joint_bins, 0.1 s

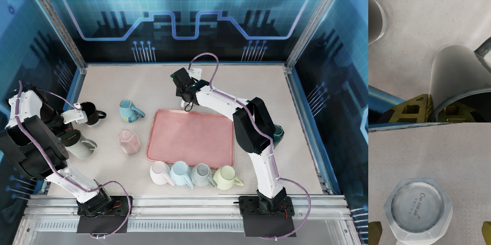R joints 38 127 102 -31 33 36, 485 -39 108, 70 -13 -70, -16 -99 2, 93. L joints 35 100 80 -74 8 93, 258 456 115, 0 -15 -99, -85 -52 8, 7. Camera -115 0 850, 50 1 -87, 0 -100 -1

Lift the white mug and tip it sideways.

127 131 130 130 127 127 255 128 128 125 131 128 128 0
